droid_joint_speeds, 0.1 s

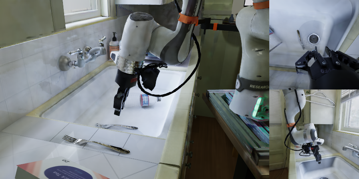R joints 8 15 -5 -143 -41 170 56, 502 49 14, 22 -12 -97, 24 97 -7, 42. Camera 454 791 409, -1 -92 -39, -100 1 0

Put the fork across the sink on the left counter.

[-0.72, 0.57, 0.19, 0.34, 0.16, 0.17, -0.80, 0.53]
